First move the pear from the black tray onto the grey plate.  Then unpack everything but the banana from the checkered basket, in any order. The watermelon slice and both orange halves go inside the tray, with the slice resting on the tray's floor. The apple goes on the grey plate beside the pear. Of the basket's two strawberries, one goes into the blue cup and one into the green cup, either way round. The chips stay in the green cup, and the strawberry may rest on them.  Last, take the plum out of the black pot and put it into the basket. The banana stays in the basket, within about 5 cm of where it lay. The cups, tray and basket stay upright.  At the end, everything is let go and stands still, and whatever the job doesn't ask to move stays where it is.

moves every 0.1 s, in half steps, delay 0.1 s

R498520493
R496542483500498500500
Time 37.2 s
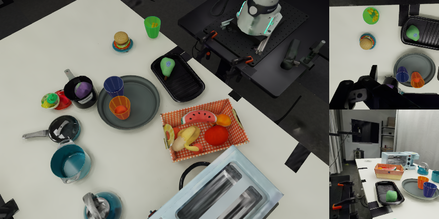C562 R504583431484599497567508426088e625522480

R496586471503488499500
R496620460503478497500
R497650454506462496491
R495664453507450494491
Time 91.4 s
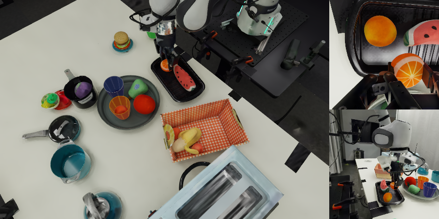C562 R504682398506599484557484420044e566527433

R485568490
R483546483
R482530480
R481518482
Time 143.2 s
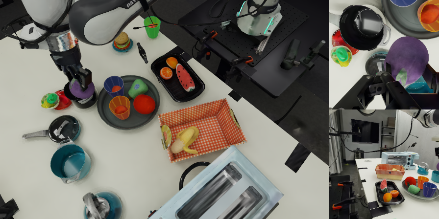C562 R436644348493599489582500443050e547560408

R741550527511510487490
R736550523509508488490
R723530508506506496490
R709506492503506499490
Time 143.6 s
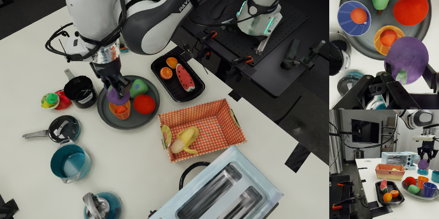C562 R466649344498600494579498439050e564544408

R702494484
R695496484501504503490
R689502484500504504490
R683514481502506505490
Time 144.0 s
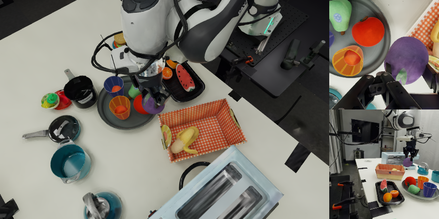C562 R495650337500600495578497437050e576535411

R680522480500506504490
R675534480500504504490
R669546480
R653564482500502504490
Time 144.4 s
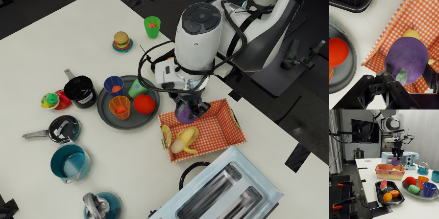C562 R521655330500600497576498435050e586530413

R637580485
R597596495
R562608501e503530458
R528606505e492536454
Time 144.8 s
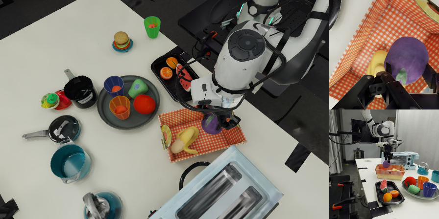C562 R542666327500600498576499435050e591532410

R508598507
R497576507
R495556507
R497532501
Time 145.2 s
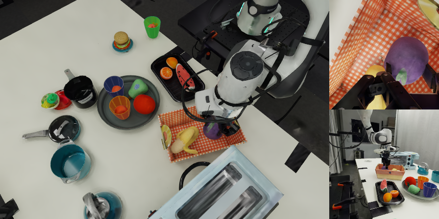C562 R544679327499600499575500434050e590537404

R501514498
R501502496
R500498496
R500498496
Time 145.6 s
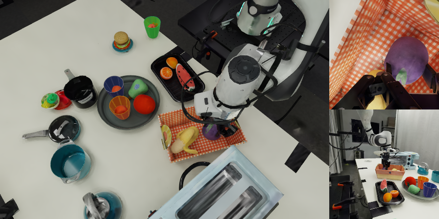C562 R544683328498600499574500433050e589539402

hold
hold
hold
R502500505
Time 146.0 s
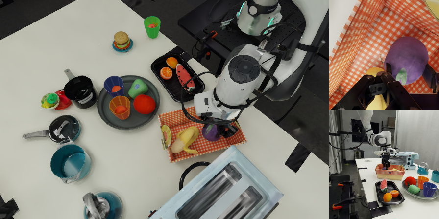C562 R544683327498600497575500434049e589539402

R502500505
R503500508
R502500505
R502498505
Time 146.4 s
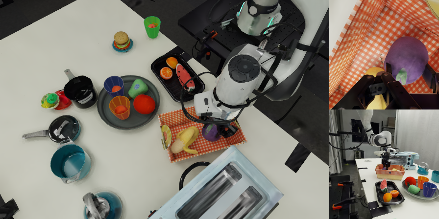C562 R544684327498600497576500434049e589539402

R501498503
R502496501
R502496501
R502496501500502500526
R502496501500502500526
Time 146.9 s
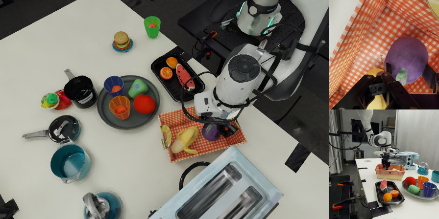C562 R544684328498600497576500434049e589539402

R502496501500502500526
R502498501500502500519
R502498501500502500510
hold
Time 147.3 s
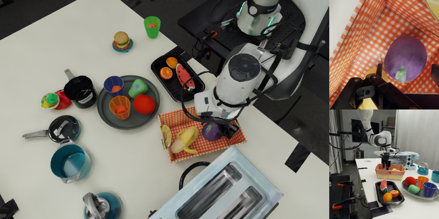C562 R544683328498600497575499434074e589538402

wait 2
R502476505
R505452509
R505406510
R507370516
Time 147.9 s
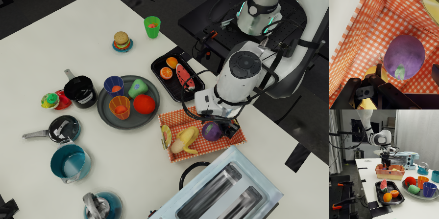C562 R544682327498600496575499434075e589537403

R508352518
R509348521
R505376519
R500404515
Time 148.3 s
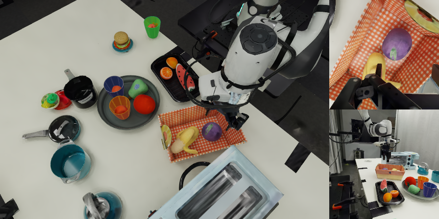C562 R545660327499600494575497434075e591528415

R497448514506500502500
R495478513507500503500
R493498512507500503500
R494504510509500506500
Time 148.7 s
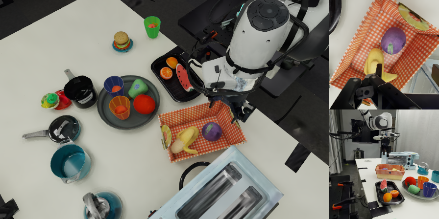C562 R546650328500600493575496434075e592524422

R493504508507500505500
R491502507507500505500
R492502503506500502500
R493500502
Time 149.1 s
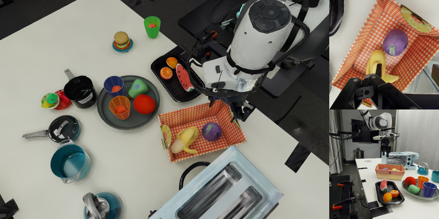C562 R545651329499600495575498434075e592524422

R494500498
R496500494
R497500492
R497500492
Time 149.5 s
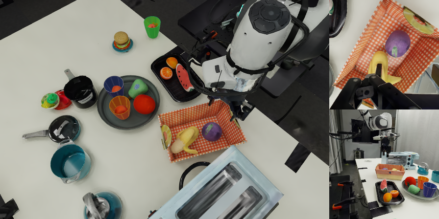C562 R545651330499600497575499434075e592524422

R496502494
R497502497
hold
hold
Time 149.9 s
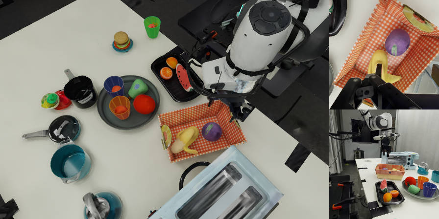C562 R545651329498600497575499434075e592524422

hold
hold
hold
hold
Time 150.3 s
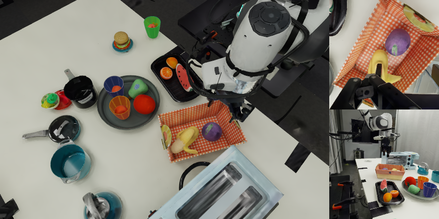C562 R544651329498600497575499434075e592524421

hold
hold
hold
hold
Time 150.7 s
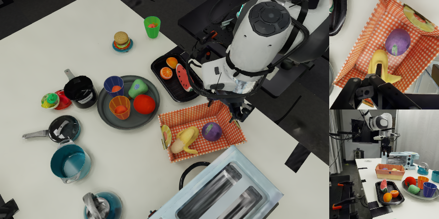C562 R544651329498600497575499434075e592524421

hold
hold
hold
hold
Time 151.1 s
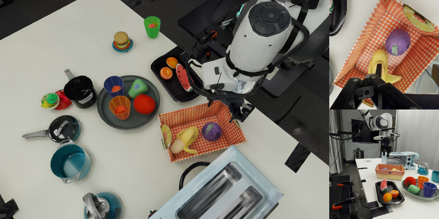C562 R544651329498600497575499434075e592524421

done
